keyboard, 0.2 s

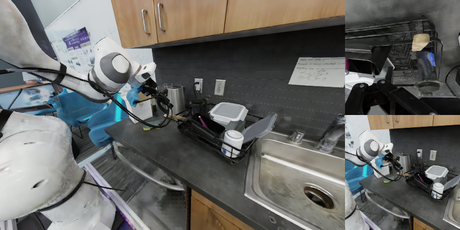R -37 222 529, 57 78 25, -46 5 89, 89. Camera 445, -3 47 88, 100 7 0

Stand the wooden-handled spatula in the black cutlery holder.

> d6 f19 w3 i1 q2 l2
